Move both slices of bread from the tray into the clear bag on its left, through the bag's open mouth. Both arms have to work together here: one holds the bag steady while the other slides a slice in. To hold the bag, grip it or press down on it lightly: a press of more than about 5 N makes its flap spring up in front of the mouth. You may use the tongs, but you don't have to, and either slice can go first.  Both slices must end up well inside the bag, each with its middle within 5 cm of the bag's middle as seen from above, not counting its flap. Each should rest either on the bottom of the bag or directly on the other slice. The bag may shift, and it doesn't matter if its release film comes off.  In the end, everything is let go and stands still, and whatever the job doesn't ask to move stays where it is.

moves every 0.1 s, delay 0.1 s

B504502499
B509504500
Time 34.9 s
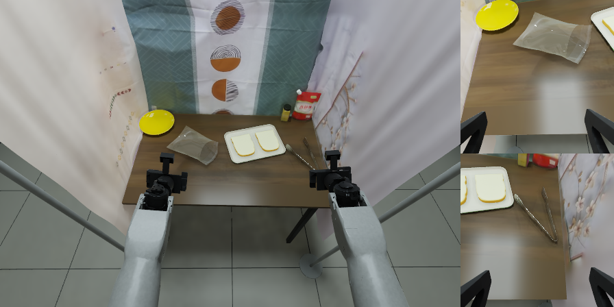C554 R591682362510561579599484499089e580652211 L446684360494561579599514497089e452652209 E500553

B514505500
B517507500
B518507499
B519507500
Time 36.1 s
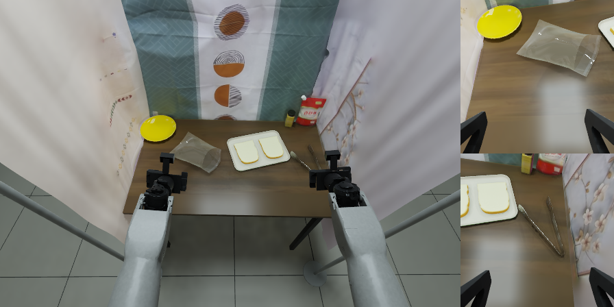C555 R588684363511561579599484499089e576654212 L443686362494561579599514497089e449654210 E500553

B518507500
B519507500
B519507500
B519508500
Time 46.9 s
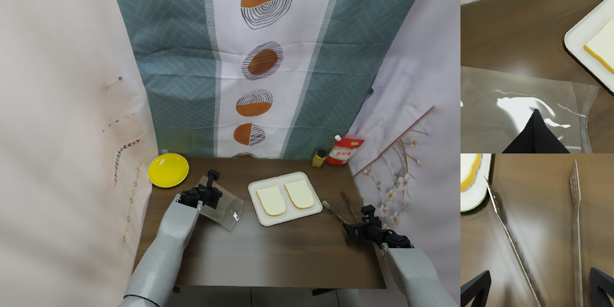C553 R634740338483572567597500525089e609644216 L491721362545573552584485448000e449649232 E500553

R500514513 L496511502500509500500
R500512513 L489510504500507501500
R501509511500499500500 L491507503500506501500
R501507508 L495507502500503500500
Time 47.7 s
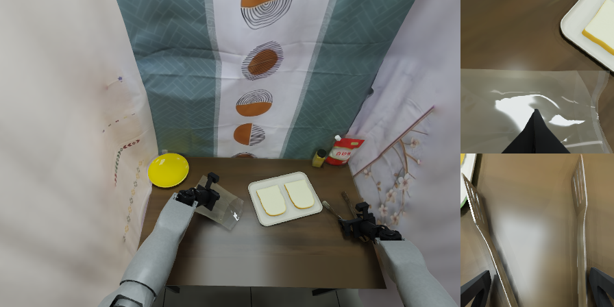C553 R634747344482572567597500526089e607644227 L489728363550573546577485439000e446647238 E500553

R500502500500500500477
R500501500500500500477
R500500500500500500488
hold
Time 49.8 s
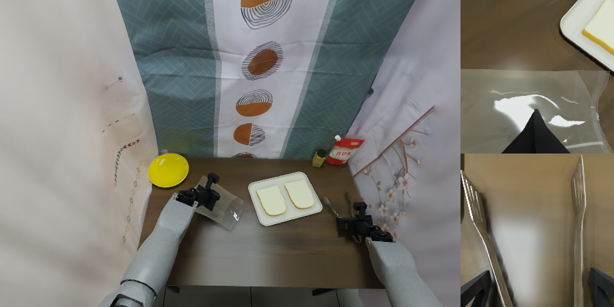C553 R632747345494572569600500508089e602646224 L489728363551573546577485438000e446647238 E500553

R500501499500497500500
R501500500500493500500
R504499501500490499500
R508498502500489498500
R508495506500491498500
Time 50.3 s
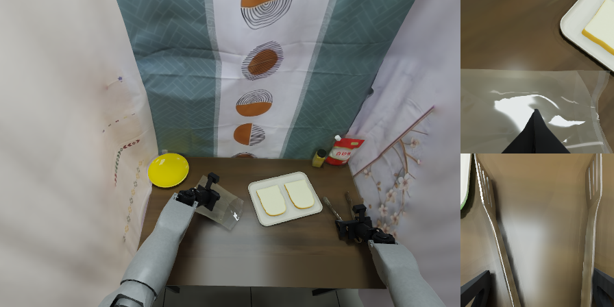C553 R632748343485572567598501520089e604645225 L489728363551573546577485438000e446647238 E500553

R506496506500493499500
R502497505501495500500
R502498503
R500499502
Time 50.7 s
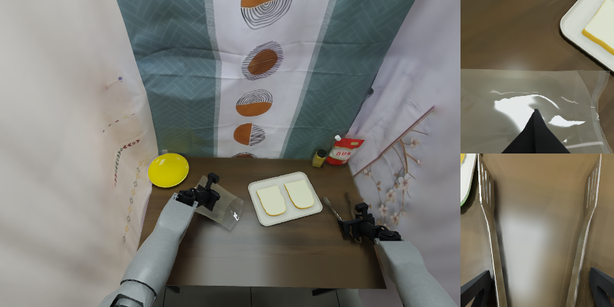C553 R633748344481572567596501526089e607644228 L489728363551573546577485438000e446647238 E500553

R499499502
R500499502
R499499503
R500499502
R500498502
hold
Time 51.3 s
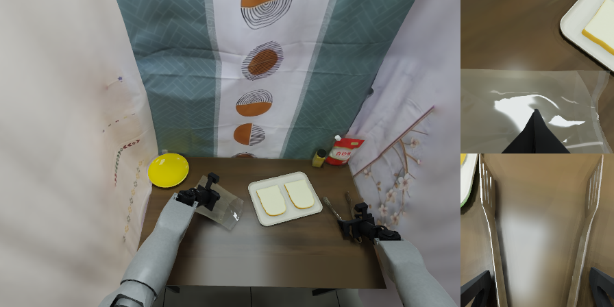C553 R633748344481572567596501527089e607644228 L489728363551573546577485438000e446647238 E500553

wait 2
R498500502500502500500
R497500504499504499500
R497501503499504500500
R495501502
R498501500500501500466
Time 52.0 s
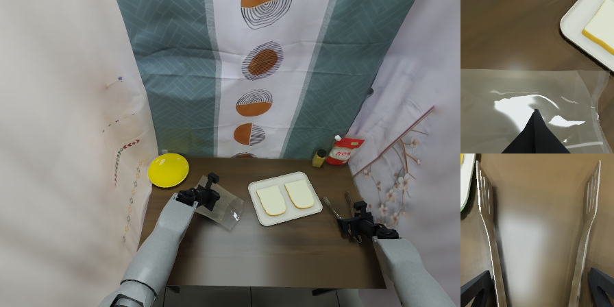C553 R632747345483573567597500524089e606644228 L489728363551573546577485438000e446647238 E500553

R500500500500501500466
R501500500500501500479
hold
hold
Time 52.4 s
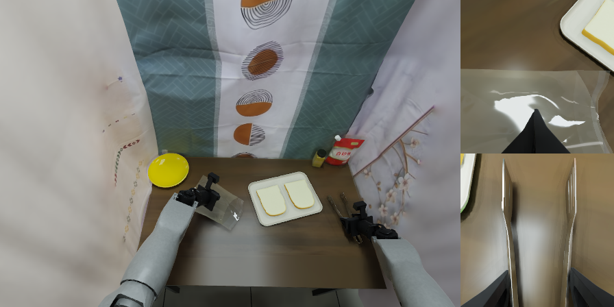C553 R632747345484573567597500524055e606644228 L489728363551573546577485438000e446647238 E500553

hold
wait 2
R500492499
R500484498
R499470496
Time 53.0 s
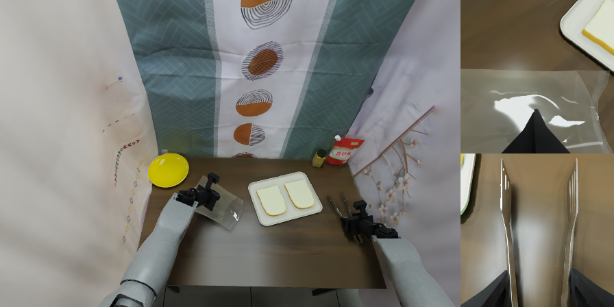C553 R632744346484573567597500523055e607644225 L489728363551573546577485438000e446647238 E500553

R499464491
R491469485498500499500
R481479480496500499500
R477488482496499499500
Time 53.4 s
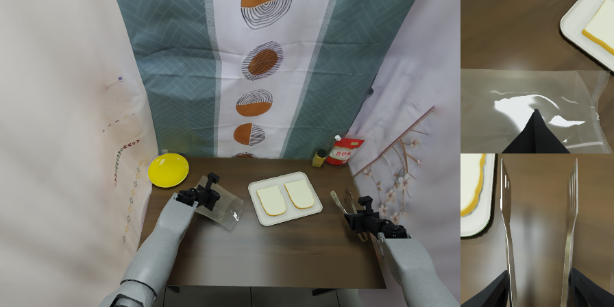C553 R630731342486575565598499522055e608644213 L489728363551573546577485438000e446647238 E500553

R471494481496499500500
R469496480496499499500
R468497480496499499500
R467498478495499500500
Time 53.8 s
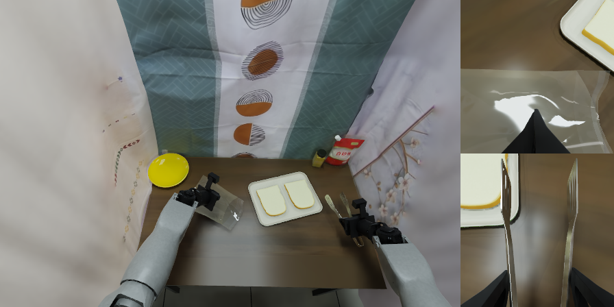C553 R619729335487578561598499522055e606645204 L489728363551573546577485438000e446647238 E500553

R467497478495499500500
R470496481496499499500
R468497481495499499500
R469498482495499499500
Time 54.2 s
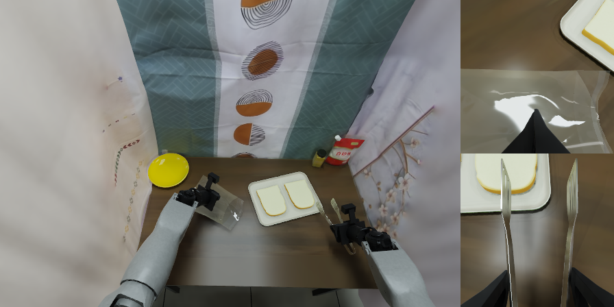C553 R608728328488583554598500522055e602645197 L489728363551573546577485438000e446647238 E500553

R472498485496499499500
R484499491
R491505500
R493510505
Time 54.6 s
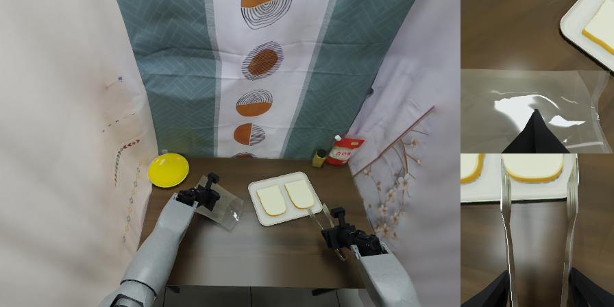C553 R599728324488585551597500523055e598646194 L489728363551573546577485438000e446647238 E500553

R494511507
R491507509
R493502507
R497502507
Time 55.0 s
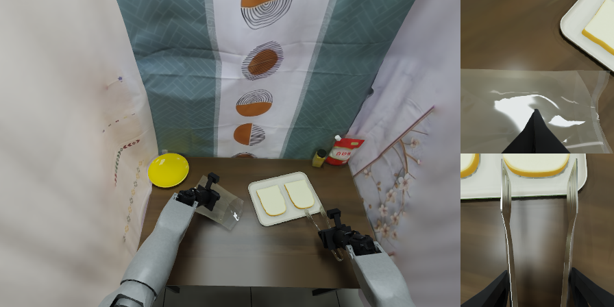C553 R598732325488586550597500523055e597647196 L489728363551573546577485438000e446647238 E500553

R499504506
R498504508
R497504508
R496503507
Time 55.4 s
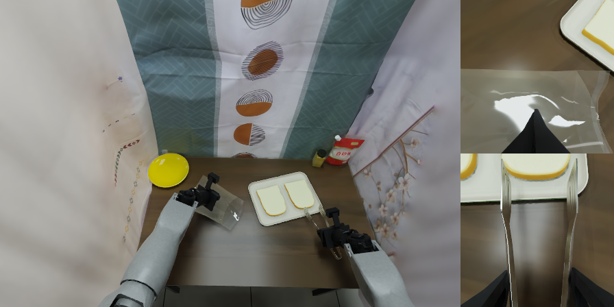C553 R598734326488585551597500523055e596647198 L489728363551573546577485438000e446647238 E500553

R497502506
R498500504
R498499504
R499499503
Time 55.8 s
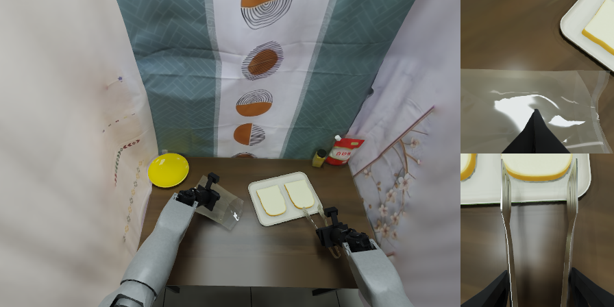C553 R597735327488585551597500523055e596647199 L489728363551573546577485438000e446647238 E500553

R498499503
R498498503
R498498503
R499499502
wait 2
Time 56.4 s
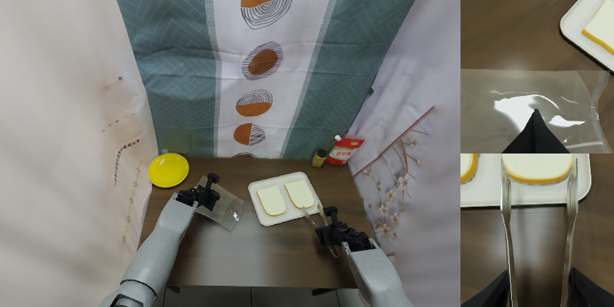C553 R597734328488585551597500523055e596647199 L489728363551573546577485438000e446647238 E500553

hold
L500501500
L500502500
L500503499
L500503500
L500503500
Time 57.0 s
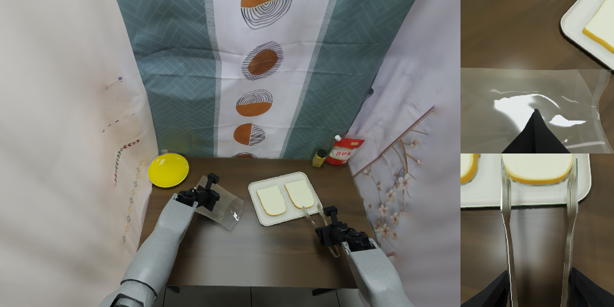C553 R597734328488585551597500523055e596647199 L489729363551573546577485438000e446647239 E500553

L500503500
L500502500
L501503499
L501503500
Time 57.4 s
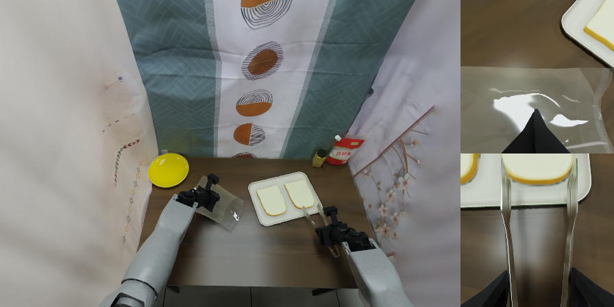C553 R597734328488585551597500523055e596647199 L489730363551573546577485438000e447647239 E500553

L500503500
L500503500
L500503499
L500504499
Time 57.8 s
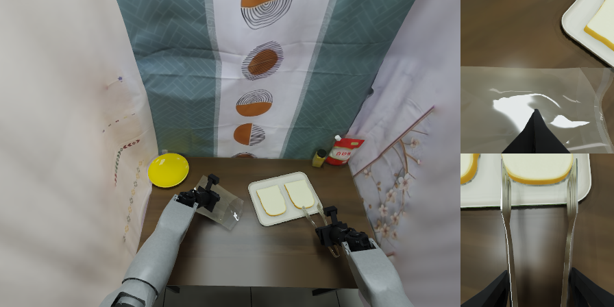C553 R597734328488585551597500523055e596647199 L489731363551573546577485438000e447647239 E500553

L500500500
L500500500
hold
hold
L499501500
L499502500
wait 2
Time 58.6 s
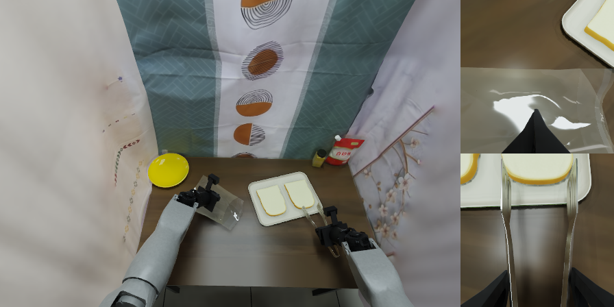C553 R597734328488585551597500523055e596647200 L489731363551573546577485438000e447647240 E500553

hold
hold
R499504503499500500507
R498508506499500500507
R497510509500500500512
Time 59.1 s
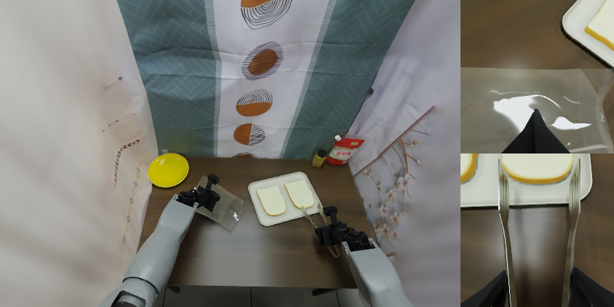C553 R597736329488586550597500523061e596648201 L489731363551573546577485438000e447647240 E500553

R497510510501500500509
R496510511500500500508
R496509511
R497506514
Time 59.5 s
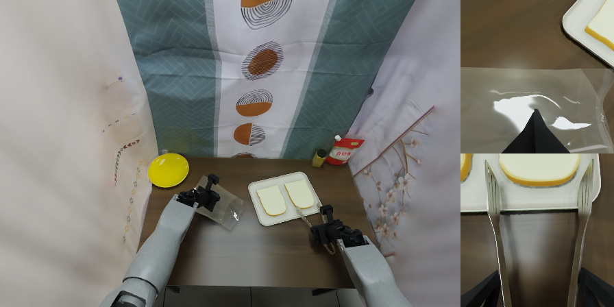C553 R596741332488586550597500524072e594648206 L489731363551573546577485438000e447647240 E500553

R497504515
R496502515
R497501514
R497501510
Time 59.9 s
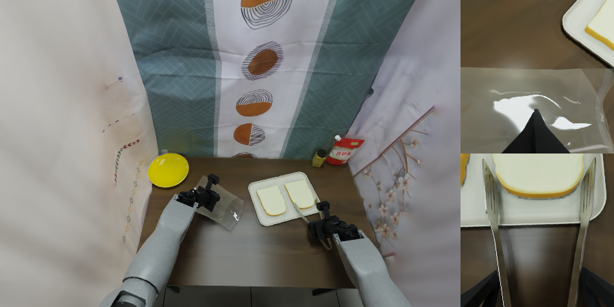C553 R594742337488586550597500524072e593649211 L489731363551573546577485438000e447647240 E500553

R498500506
R499501502500500500485
R500501500500500500485
R500501500500500500489
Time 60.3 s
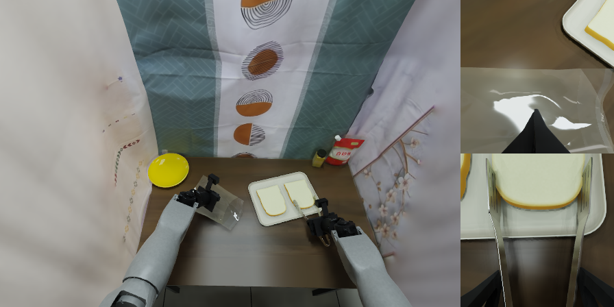C553 R594741339488585551597500524068e592649213 L489731363551573546577485438000e447647240 E500553

R499501499500500500490
R499501499500500500490
R499492499
R500483500
R497474497500498500490
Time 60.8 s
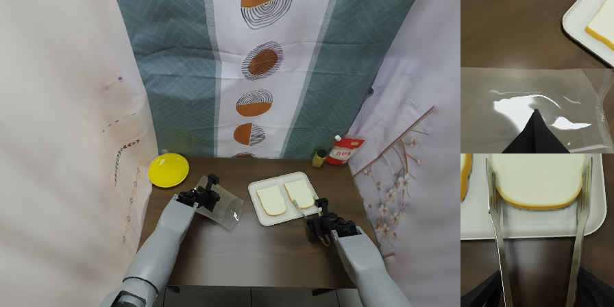C553 R593739340488585551597500524068e593649212 L489731363551573546577485438000e447647240 E500553

R495472491500497500490
R488483480500490500490
R480494472499484500490
R477501468499481500490
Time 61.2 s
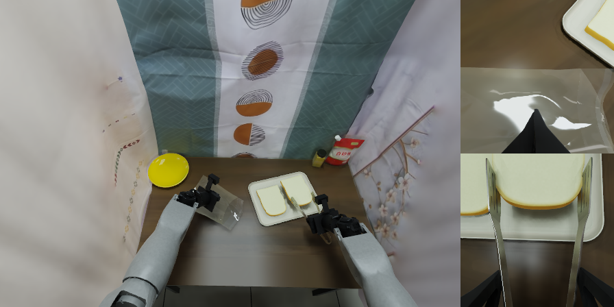C553 R586730335480585549593500536068e598647206 L489731363551573546577485438000e447647240 E500553

R480502469499482499490
R490499482500490499490
R488498484500489500490
R480497481501485500490
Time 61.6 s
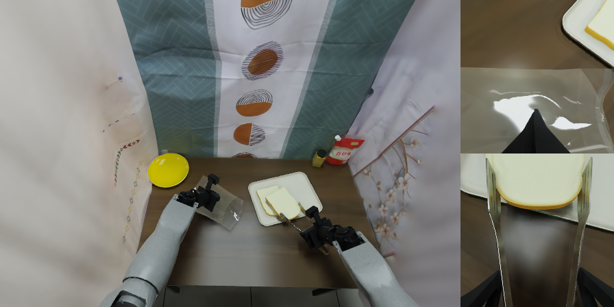C553 R579731326472585544585500553068e606644201 L489731363551573546577485438000e447647240 E500553

R473497477500481500490
R474498477500482499490
R487500485500490500490
R487498489500490500490
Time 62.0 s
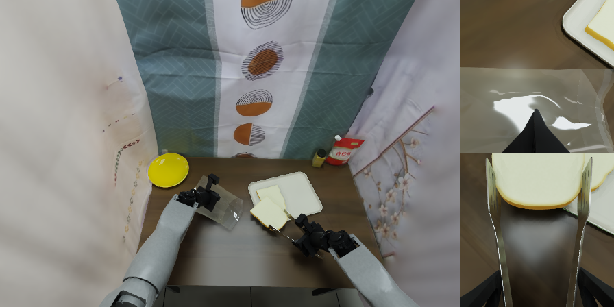C553 R568730318462585536570501572068e612642201 L489731363551573546577485438000e447647240 E500553

R483499487500488500490
R482498486500488500490
R485497497501493500490
R486498504501496500490
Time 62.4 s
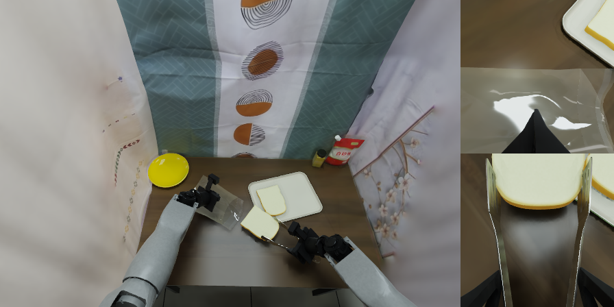C553 R561731312458585530559501581068e614641201 L489731363551573546577485438000e447647240 E500553

R488498506501497500490
R489499505500497500490
R491500502
R493500503
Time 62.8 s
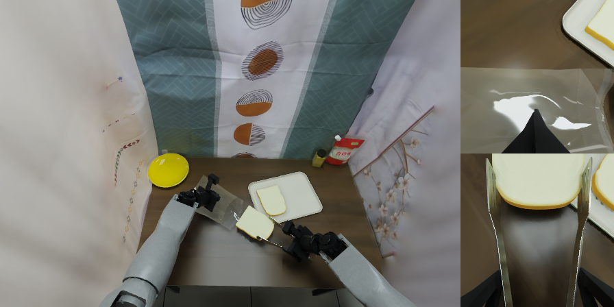C553 R557731314457585529556500583068e613642203 L489731363551573546577485438000e447647240 E500553

R495500504
R494500505
R493501505
R495501504
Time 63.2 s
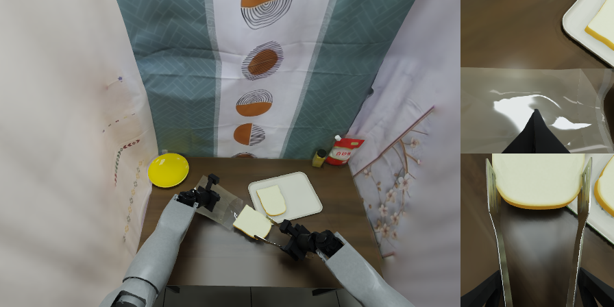C553 R555732315457585529556500583068e612643205 L489731363551573546577485438000e447647240 E500553

R496500503
R499499502
hold
hold
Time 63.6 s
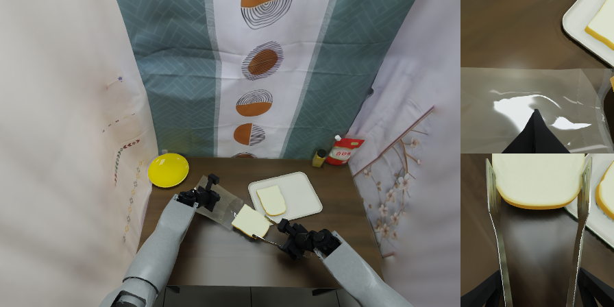C553 R554732316457585529556500583068e611643207 L489731363551573546577485438000e447647240 E500553

hold
R496500506500499501490
R492501512500497501490
R487501518501497500490
R486501520501497500490
R480502519
